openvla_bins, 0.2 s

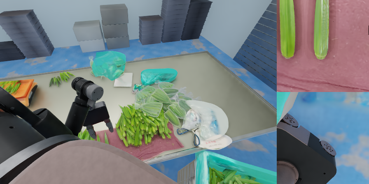R 565 703 429, 1 66 75, 13 74 -66, 106. L -231 267 785, 3 72 69, 94 -26 23, 95. Base. Head 30 48. Camera 860, -1 -67 -75

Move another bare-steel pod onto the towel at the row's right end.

128 128 128 128 128 128 255 125 113 123 126 129 127 255 128 128 128 128 128
